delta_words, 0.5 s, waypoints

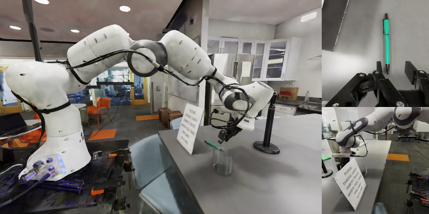R 335 331 650, -20 88 43, 90 -1 44, 44. Camera 397, 0 20 98, 100 2 0

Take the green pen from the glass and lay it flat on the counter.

R left 8 up 66 tipleft 1 open 1
